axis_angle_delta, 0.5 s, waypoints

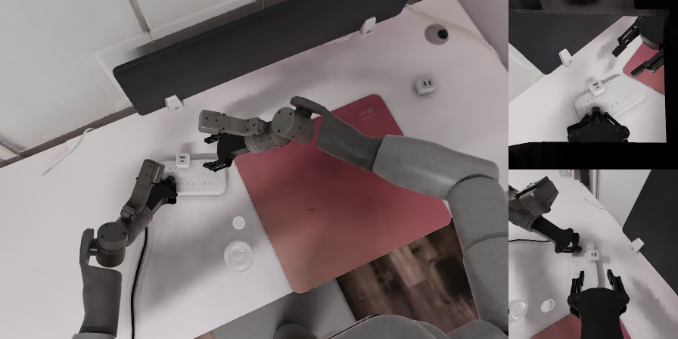R 531 27 104, 31 68 -67, 91 -41 0, 56. L 525 137 41, 54 -57 -63, -72 -69 0, 0. Camera 190 53 1038, 27 -11 -96, -39 -92 0

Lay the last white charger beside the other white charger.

right position: 0.3 2.6 0.2; rotation: 0.00 0.00 1.00 3.1; gripper: 5.5
left position: 0.3 0.2 0.4; rotation: 0.05 -0.99 0.09 0.5
